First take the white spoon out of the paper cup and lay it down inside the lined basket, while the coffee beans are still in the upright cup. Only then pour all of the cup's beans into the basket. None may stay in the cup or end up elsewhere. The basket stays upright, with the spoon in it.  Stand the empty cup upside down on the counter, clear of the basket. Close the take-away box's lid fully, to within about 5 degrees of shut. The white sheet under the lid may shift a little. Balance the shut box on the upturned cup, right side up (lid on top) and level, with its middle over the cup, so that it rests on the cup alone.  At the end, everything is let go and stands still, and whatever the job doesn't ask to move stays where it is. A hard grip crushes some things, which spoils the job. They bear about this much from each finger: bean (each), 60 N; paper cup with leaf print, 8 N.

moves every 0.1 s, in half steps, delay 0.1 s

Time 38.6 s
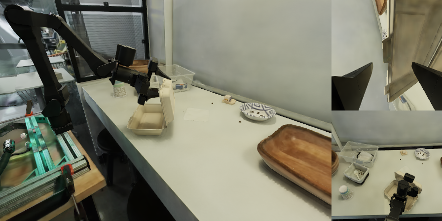C528 R499559406591540514459591503071

R491528499500506540500
R480520499501504530500
R473510502501502519500
R469504503501500515500
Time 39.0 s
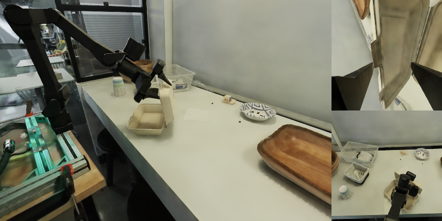C528 R497563405580560510440580505070

R469502503503500514500
R468504501503500514500
R478504500502500510500
R479504502500500506500
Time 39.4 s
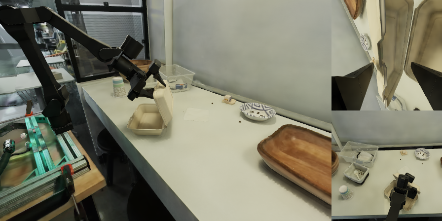C528 R491564406574567511433574506070

R473506502500500506500
R468508501
R470508501500500504500
R471506503500502504500
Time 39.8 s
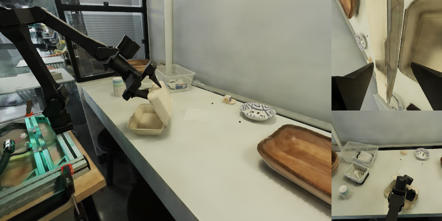C528 R485565406571569511430571506070

R471508503
R472508500501500504500
R480506499
R485506499
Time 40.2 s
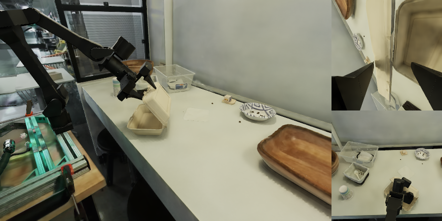C528 R480566407570571511428569506070

R485508501
R483510500
R485510499
R487508501
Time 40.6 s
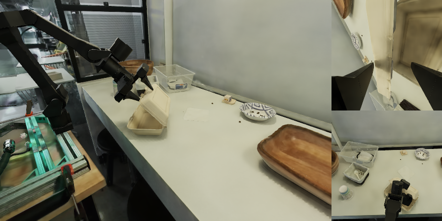C528 R477568407569571512428569506070

R487508501
R489506500
R491508499
R492504501
